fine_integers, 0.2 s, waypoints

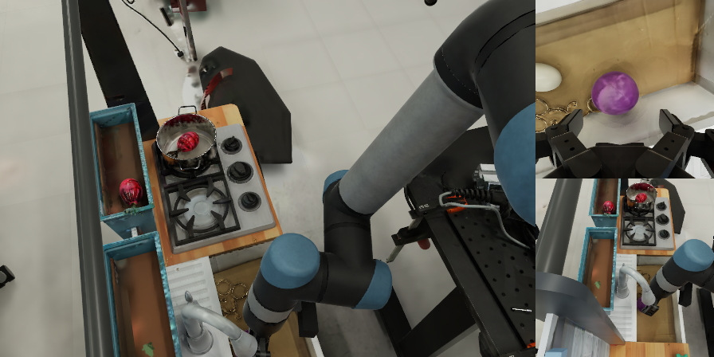R 652 -25 99, 26 10 -96, 22 96 16, 84. Camera 671 174 952, -14 -53 -84, -97 25 0
65233,-2501,9861,3528,28617,1983,8417

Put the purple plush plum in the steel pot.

65224,-2562,9405,3669,28634,2035,8404
